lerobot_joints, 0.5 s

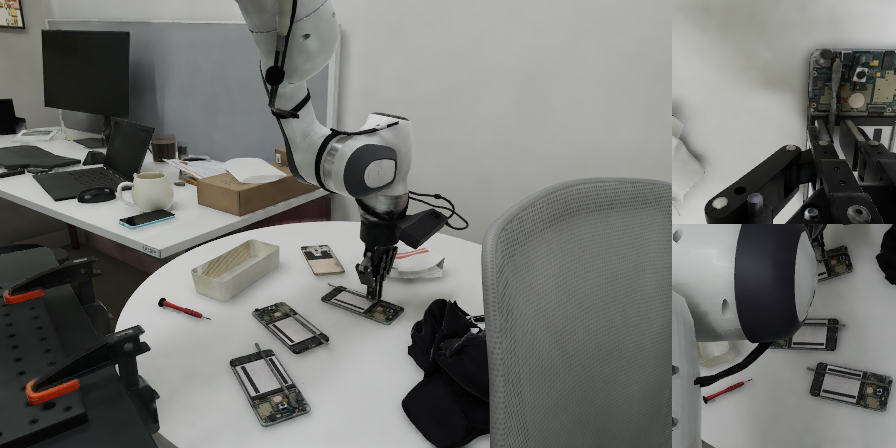R joints -2 69 5 -79 -7 148 -102, 683 26 24, 0 1 -100, -95 -32 0, 15. Camera 110 -545 465, 59 72 -35, 78 -62 4
{"j1.pos": -2.4, "j2.pos": 69.2, "j3.pos": 5.2, "j4.pos": -79.5, "j5.pos": -7.4, "j6.pos": 148.3, "j7.pos": -102.4, "grip.pos": 17}

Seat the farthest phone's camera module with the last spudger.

{"j1.pos": -2.8, "j2.pos": 57.7, "j3.pos": 5.6, "j4.pos": -88.0, "j5.pos": -7.0, "j6.pos": 144.9, "j7.pos": -101.9, "grip.pos": 79}
